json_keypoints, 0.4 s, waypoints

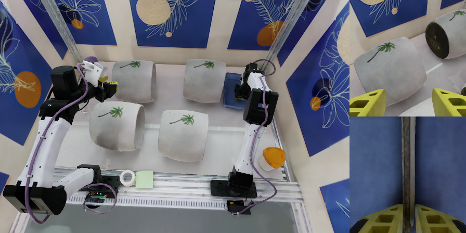R 510 -407 16, 20 -4 -98, -21 -98 0, 10. L 319 220 349, 79 -47 -39, -53 -85 -5, 43. Camera -180 -42 930, 51 1 -86, 3 -100 1
{"right": {"points": [485.7, -402.0, 133.4, 513.0, -392.2, 16.0, 506.7, -421.9, 16.0]}, "left": {"points": [224.0, 276.7, 395.9, 302.1, 193.5, 347.2, 335.5, 247.0, 350.2]}}

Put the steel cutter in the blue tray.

{"right": {"points": [486.5, -402.0, 135.4, 517.5, -375.2, 18.0, 503.9, -438.8, 17.9]}, "left": {"points": [224.6, 277.9, 395.7, 301.8, 193.8, 346.8, 336.0, 247.4, 349.9]}}
